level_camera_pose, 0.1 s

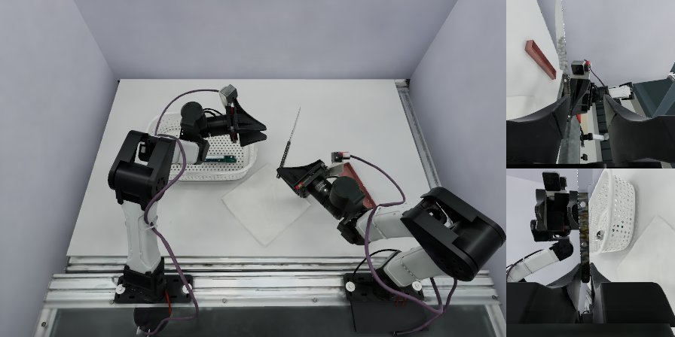R 84 711 399, -61 8 79, 24 97 8, 12. L 23 658 498, 99 -7 12, -6 -99 -12, 50. Camera 856, 0 87 50, 100 0 0
R521678350439508579524597508012 L506664374599493512494401488050

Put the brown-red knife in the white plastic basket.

R518668353442494582513598516000 L508663373599490508492402483050
